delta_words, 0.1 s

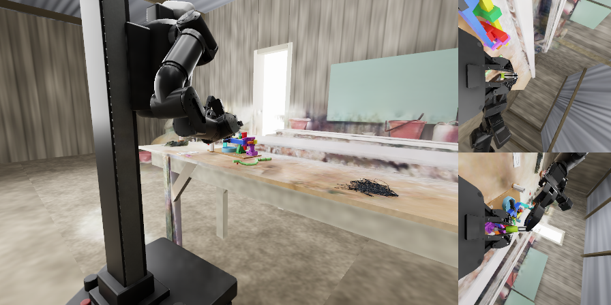R 42 79 1192, 27 2 96, 88 -42 -23, 19. L 30 42 1230, 86 2 -51, -43 -49 -76, 18. Camera 258, 0 18 98, 100 0 0

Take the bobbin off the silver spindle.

R right 1 down 1 near 1 tipaway 0 close 14 L left 2 up 9 away 8 tipaway 0 close 14
